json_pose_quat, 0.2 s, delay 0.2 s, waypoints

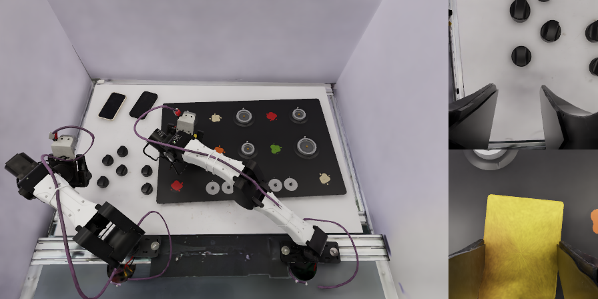R 372 141 90, 78 -15 -61, -21 -98 -3, 71. L 192 462 172, 71 -1 -71, 1 -100 2, 46. Camera -166 5 992, 50 -1 -87, 3 -100 2
{"right": {"position": [0.372, 0.141, 0.090], "rotation": [0.033, 0.891, -0.099, 0.441], "gripper": 0.071}, "left": {"position": [0.192, 0.462, 0.172], "rotation": [0.007, 0.924, 0.006, 0.382], "gripper": 0.046}}

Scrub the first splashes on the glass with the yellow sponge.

{"right": {"position": [0.372, 0.141, 0.112], "rotation": [0.022, 0.886, -0.104, 0.451], "gripper": 0.030}, "left": {"position": [0.192, 0.462, 0.171], "rotation": [0.008, 0.925, 0.010, 0.379]}}
